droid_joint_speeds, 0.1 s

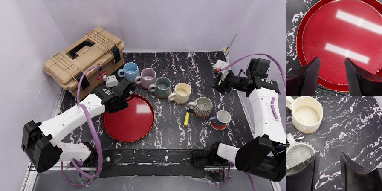R joints -18 70 63 -45 -47 -67, 315 -304 227, 63 56 -54, 77 -54 33, 35. L joints -43 76 62 -58 -31 -58, 232 170 152, 54 20 -82, 35 -94 0, 42. Camera -126 22 852, 51 2 -86, 0 -100 -3

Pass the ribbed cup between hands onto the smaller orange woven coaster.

[0.02, -0.01, 0.01, 0.01, 0.03, 0.01, 0.60, 0.00, 0.00, 0.00, 0.00, 0.00, 0.00, 0.55]
